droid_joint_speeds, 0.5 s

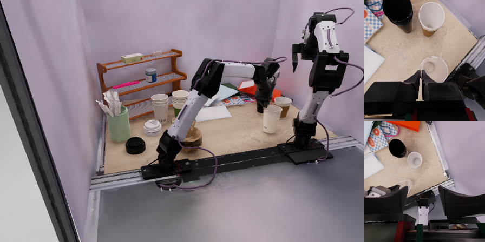R joints -27 65 92 -82 -1 -2, 193 -396 307, 50 -24 -83, -43 -90 0, 86. L joints -72 128 115 -35 -13 -18, 208 -231 142, 42 -56 -71, -76 -64 5, 3. Camera -779 419 675, 85 -20 -49, -23 -97 -1

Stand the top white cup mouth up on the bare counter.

[0.00, 0.00, 0.00, 0.00, 0.00, 0.00, 0.00, 0.00, 0.00, 0.00, 0.00, 0.00, 0.00, 0.99]
